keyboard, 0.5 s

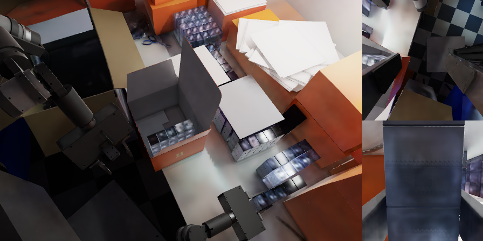R 298 875 132, 84 37 39, -42 0 91, 43. L -178 633 203, 24 94 -25, -71 0 -70, 66. Camera 958, 0 89 46, 100 0 0

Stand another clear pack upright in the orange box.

R> a3 r17 s1 x14
